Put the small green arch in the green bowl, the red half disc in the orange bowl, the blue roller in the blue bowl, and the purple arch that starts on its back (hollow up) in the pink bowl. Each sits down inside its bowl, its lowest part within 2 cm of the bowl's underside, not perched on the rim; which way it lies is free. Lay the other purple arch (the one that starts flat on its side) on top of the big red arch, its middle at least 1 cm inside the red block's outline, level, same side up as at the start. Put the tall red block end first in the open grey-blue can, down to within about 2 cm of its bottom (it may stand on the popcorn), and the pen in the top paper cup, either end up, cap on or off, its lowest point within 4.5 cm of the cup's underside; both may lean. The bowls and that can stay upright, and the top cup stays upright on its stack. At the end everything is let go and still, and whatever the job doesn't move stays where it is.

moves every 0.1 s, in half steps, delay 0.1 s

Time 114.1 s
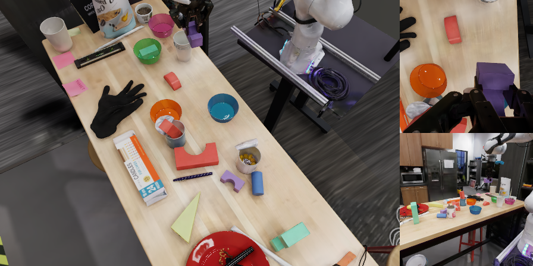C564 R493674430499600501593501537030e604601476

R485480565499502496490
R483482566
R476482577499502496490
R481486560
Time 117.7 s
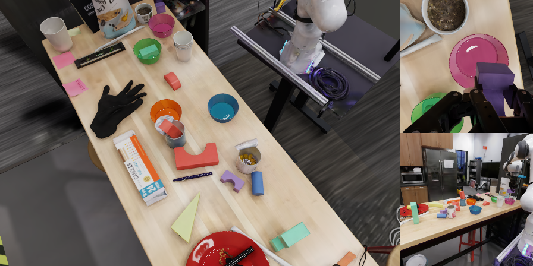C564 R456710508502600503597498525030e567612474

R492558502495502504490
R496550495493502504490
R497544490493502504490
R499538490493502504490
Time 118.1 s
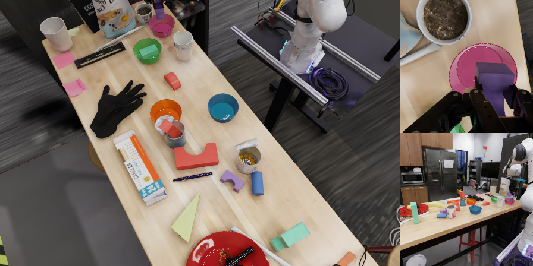C564 R455719510502600504597497525030e562615473

R501530489493502504490
R501524489493502504490
R500520487493504504490
R500520487493504504490
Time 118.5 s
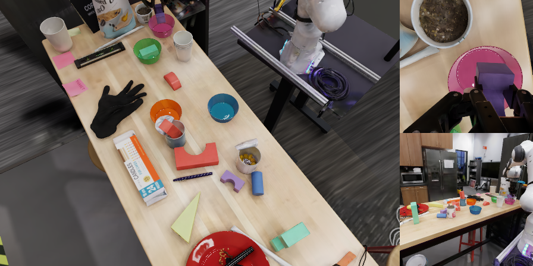C564 R455724510502600504597497525030e560617473

R500520487493504504490
R501520489493502504490
R501514489493502504490
R501508489493502504490
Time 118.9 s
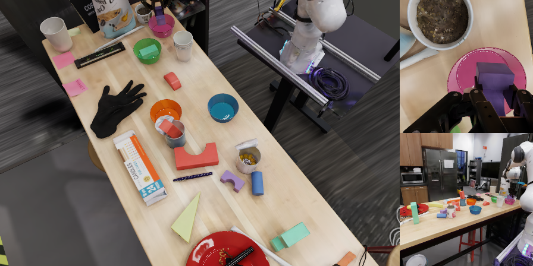C564 R455727510502600504597497524030e559618473

R500502487493502504490
R500498487493502504490
R500498487493502504490
R503498489495502504490
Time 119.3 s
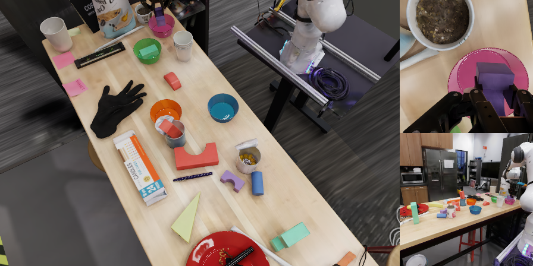C564 R454728510501600503597498524030e559618473

R504498492
R506496494
R505494496
R505494496
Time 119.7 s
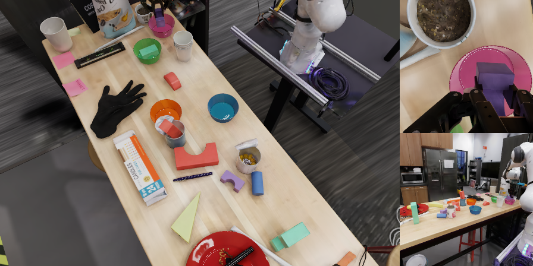C564 R454728509500600501597499523030e559618473

R504494499
hold
hold
hold
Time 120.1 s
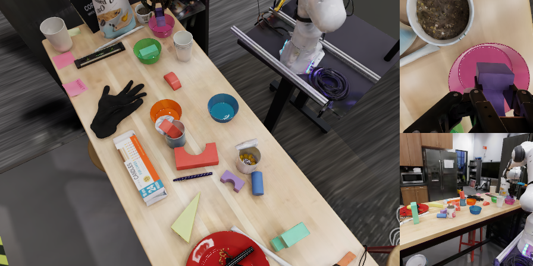C564 R455727509500600501597500523030e560617473

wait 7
R499522503
R501540502
R501540502
R498546501
R496544499
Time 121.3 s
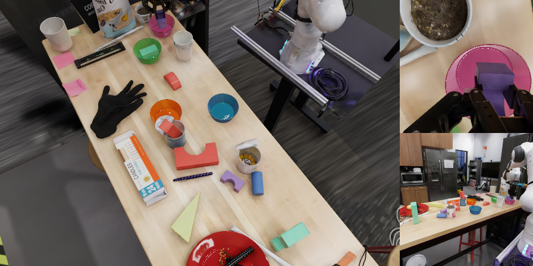C564 R456731509500600501597500523030e559618473

R496540499
R496534499
R496530501
R496526499
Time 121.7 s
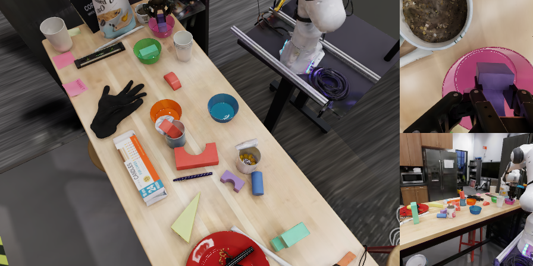C564 R456736509500600502597499523030e557619473

R496524499
R496522499
R496522499
R496522499
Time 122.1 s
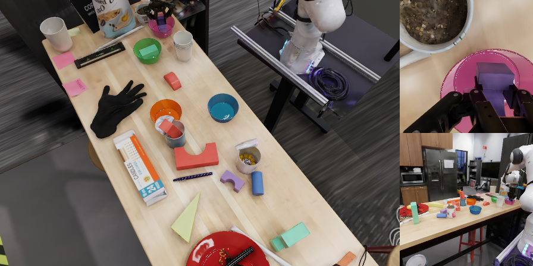C564 R456739509500600502597499523030e556620473

R496518499498500501521
R496512499498500501521
R496508499498500501521
R496506499498502501515
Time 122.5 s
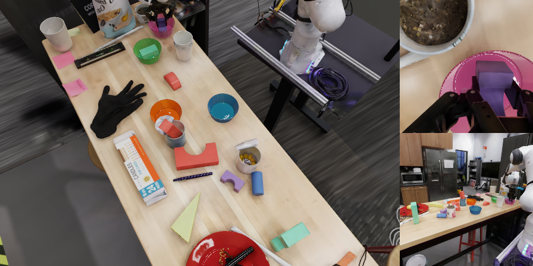C564 R456741509500600501597499524041e555621473

R496506499498502501506
R496504501
R496504501
R496502501
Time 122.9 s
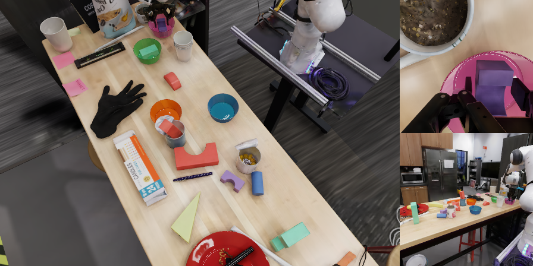C564 R456741509500600501597500523052e555621473

R496500501
R496500501
R496498501
R496498501
hold
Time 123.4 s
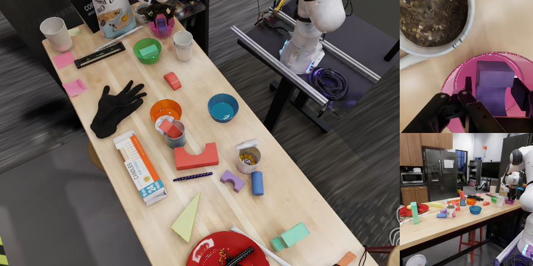C564 R455742509500600501597500523052e555621473

hold
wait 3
R506472498
R511446496
R532406490499496498500
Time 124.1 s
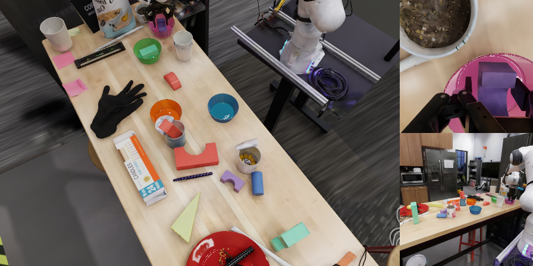C564 R454741509499600501597500523052e556621473

R557374487499492498500
R573358467501488497515
R586358446499486498515
R594376417499486496513
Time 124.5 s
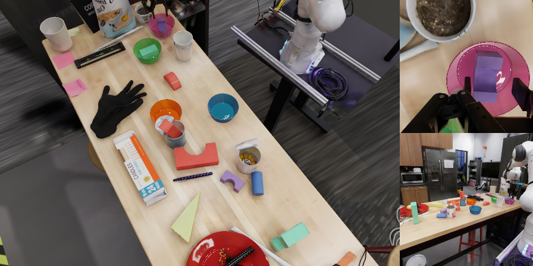C564 R456726507499600500596501528058e563615474

R594396398501488496500
R585424394501490496500
R575444397503492497500
R568460408503494497500
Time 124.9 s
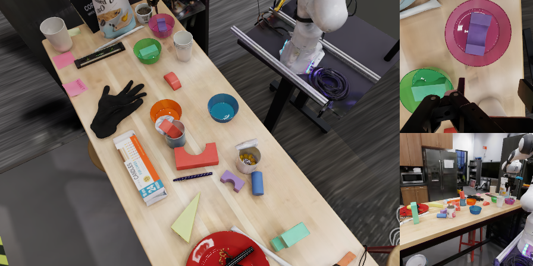C564 R464710493499600499593501536067e577607474

R561470412503494497500
R556476411503494497500
R553480413503496497500
R550484411503496497500
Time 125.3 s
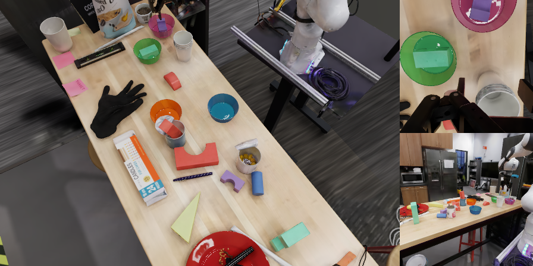C564 R469705479499600499591501542067e584604474

R548490410504496499500
R546494411504494499500
R542502412504494499500
R537508411506494498500
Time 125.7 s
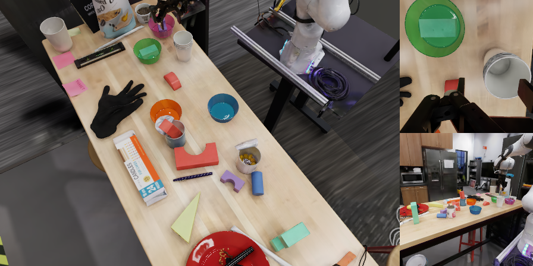C564 R472703464499600498589501546067e587604473

R534514414506496498500
R527524416506496498500
R519534419504494501500
R511544421504494501500
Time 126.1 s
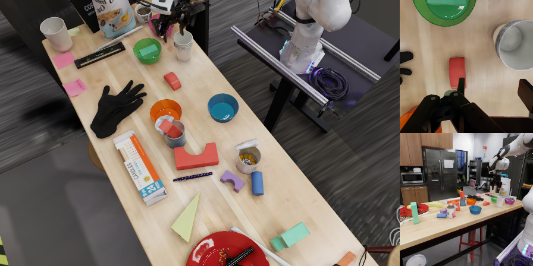C564 R476705448501600498586500552067e587604470

R499560429504496501500
R492572433504496501500
R486574441503496501500
R486558456
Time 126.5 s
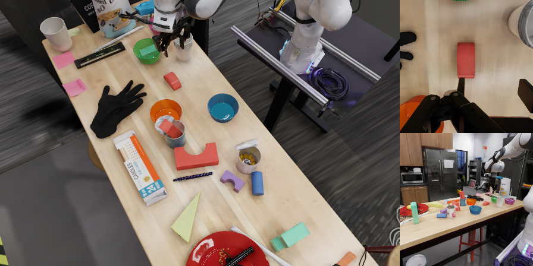C564 R475712439501600499583500556067e584605467

R485552471
R484544482501502502500
R486540488
R488536489501500502500
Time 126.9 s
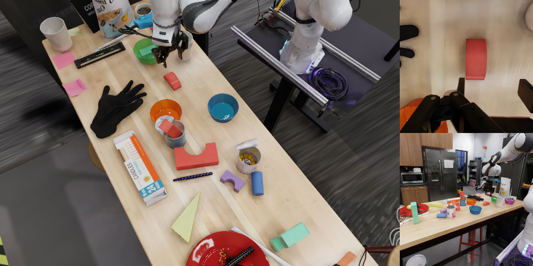C564 R473720434501600500582499557067e579607463

R490532488
R493528490
R493524490
R493522492501498502500
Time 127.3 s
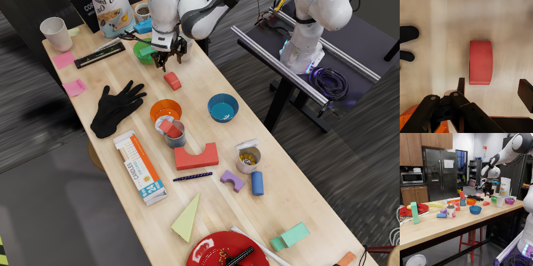C564 R472724433501600500582499557067e576609462

R493520492
R493520492
R496514493
R496510495
